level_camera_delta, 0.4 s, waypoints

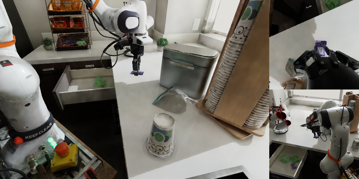R 14 341 694, 1 100 -1, 17 0 98, 46. Camera 407, 0 55 83, 100 0 0

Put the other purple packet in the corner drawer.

R349512541500473500501
